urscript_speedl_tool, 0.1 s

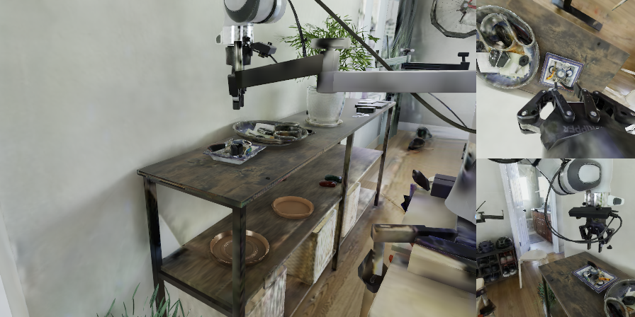R 2 155 963, 0 100 0, -24 0 -97, 44. Camera 322, 0 32 95, 100 0 0

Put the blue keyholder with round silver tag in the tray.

halt
